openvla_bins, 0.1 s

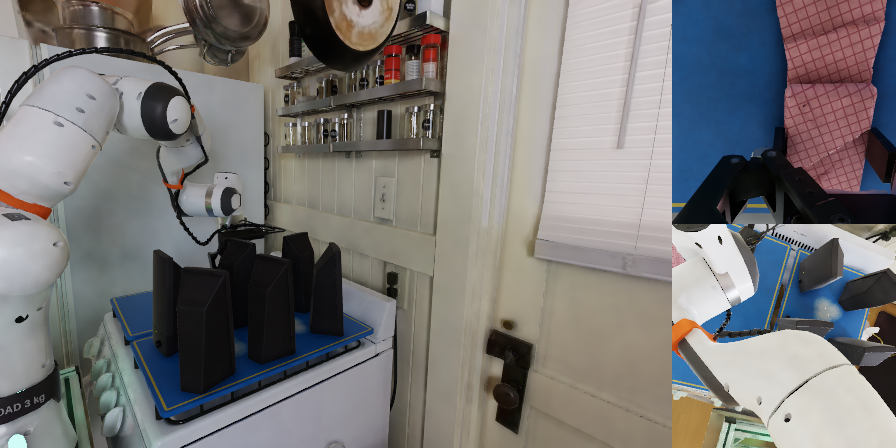R -350 180 1153, -3 98 19, -77 10 -62, 60. Camera 444, 3 -98 -17

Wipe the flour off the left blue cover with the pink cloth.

117 129 119 128 128 128 57
